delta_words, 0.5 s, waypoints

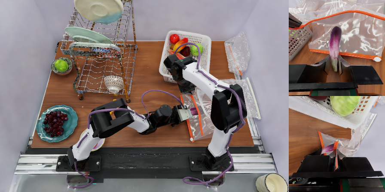R 240 831 491, 44 86 27, 86 -48 15, 2. L 207 924 410, 87 31 38, 32 25 -92, 26. Camera 954, 1 87 49, 100 -1 0

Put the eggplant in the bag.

R right 21 down 18 away 7 tipnear 1 tipright 1 close 2 L left 13 down 7 near 3 tipnear 1 close 26
